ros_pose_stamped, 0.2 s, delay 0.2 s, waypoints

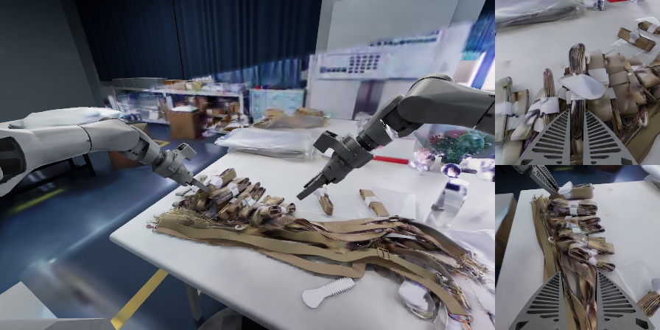R 319 -171 218, 30 46 -83, 83 -56 -1, 59. L 453 198 142, 42 -47 -78, -72 -70 3, 20. Base. Camera -239 24 608, 89 0 -46, -1 -100 -1
right_pose: {position: {x: 0.3195, y: -0.1714, z: 0.2179}, orientation: {x: -0.846, y: -0.449, z: -0.252, w: 0.140}}
right_gripper: {position: 0.0593}
left_pose: {position: {x: 0.4533, y: 0.1976, z: 0.1424}, orientation: {x: 0.870, y: -0.362, z: 0.302, w: 0.144}}
left_gripper: {position: 0.0201}
base: {forward: 0.0000, left: 0.0000, turn_left: 0.000}

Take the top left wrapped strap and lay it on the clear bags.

right_pose: {position: {x: 0.3021, y: -0.1551, z: 0.2213}, orientation: {x: -0.820, y: -0.496, z: -0.242, w: 0.153}}
right_gripper: {position: 0.0600}
left_pose: {position: {x: 0.4531, y: 0.1990, z: 0.1464}, orientation: {x: 0.869, y: -0.361, z: 0.306, w: 0.144}}
left_gripper: {position: 0.0116}
base: {forward: -0.0005, left: -0.0004, turn_left: -0.001}
